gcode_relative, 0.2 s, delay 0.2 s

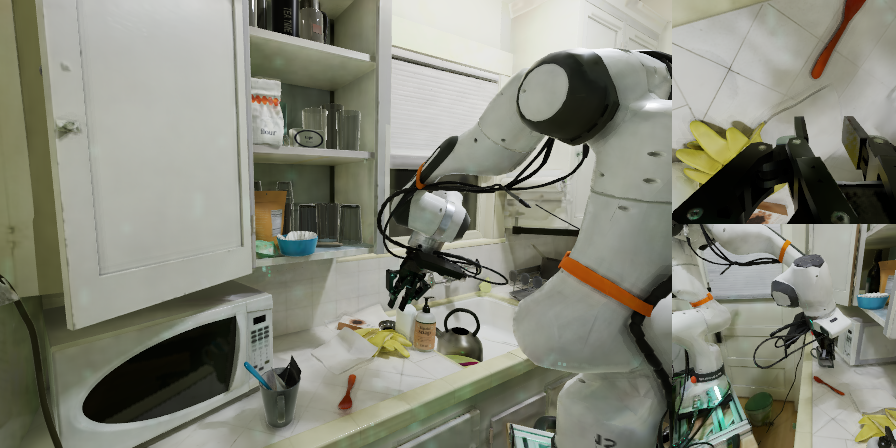R 371 -322 225, 37 8 -93, 72 61 34, 32. Camera 179 560 541, 39 -91 -10, -92 -39 0

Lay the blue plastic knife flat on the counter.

G91 G1 X15.7 Y20.1 Z-3.6 A-1.4 B-3.0 C5.3 S32.7
